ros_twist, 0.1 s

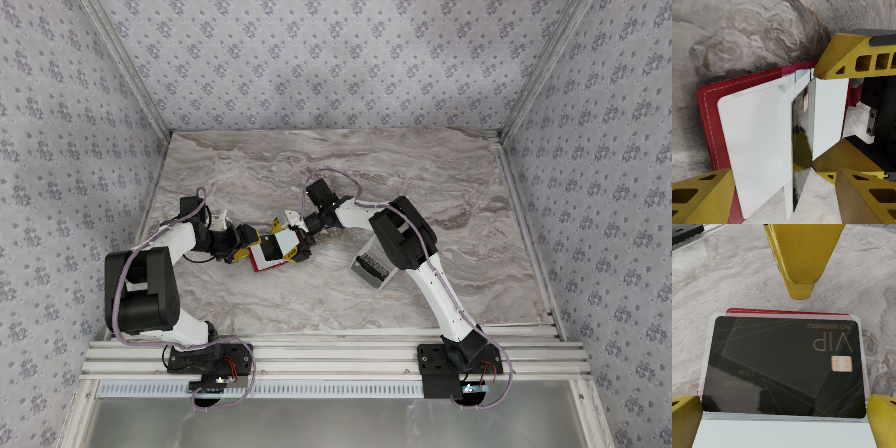R 306 154 23, -39 85 -36, 91 42 0, 84. L 282 227 55, 26 -64 -73, 27 -67 69, 50. Camera -167 -1 955, 50 0 -87, 0 -100 0

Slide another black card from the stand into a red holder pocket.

right_twist: {linear: {x: -0.005, y: 0.000, z: 0.000}, angular: {x: 0.00, y: 0.00, z: 0.00}}
right_gripper: {position: 0.081}
left_twist: {linear: {x: 0.000, y: 0.000, z: 0.000}, angular: {x: 0.00, y: 0.00, z: 0.00}}
left_gripper: {position: 0.050}
